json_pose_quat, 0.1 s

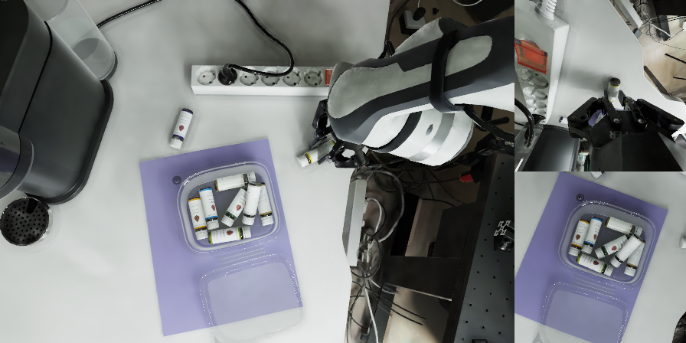R 483 -167 24, 30 31 -90, -71 71 0, 32. Camera 537 54 798, 6 -19 -98, -95 -31 0
{"arm": {"position": [0.483, -0.167, 0.024], "rotation": [0.202, -0.374, 0.901, 0.086], "gripper": 0.032}}

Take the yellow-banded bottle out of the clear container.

{"arm": {"position": [0.481, -0.166, 0.025], "rotation": [0.199, -0.374, 0.902, 0.084], "gripper": 0.056}}
